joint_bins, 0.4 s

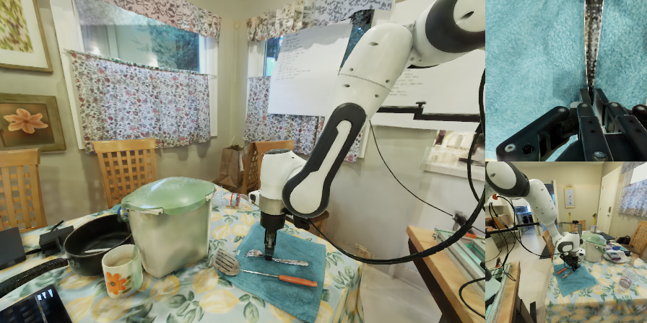R joints 1 43 0 -117 -1 161 -10, 568 10 23, 0 0 -100, -22 97 0, 7. Camera 454 524 481, 38 -88 -27, -92 -40 4

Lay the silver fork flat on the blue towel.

128 127 128 127 128 128 128 151
